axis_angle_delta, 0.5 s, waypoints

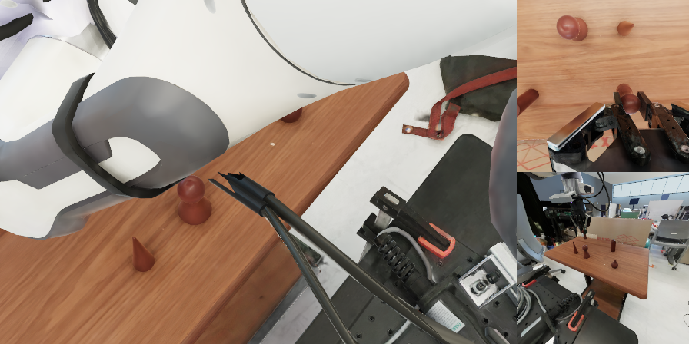R 607 120 107, 3 -2 -100, 1 100 -2, 28. Camera 231 255 831, 28 -32 -90, -75 -66 0

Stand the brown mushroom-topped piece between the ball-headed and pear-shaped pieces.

position: -7.5 -13.4 0.8; rotation: 0.41 0.81 0.42 2.0; gripper: 0.0
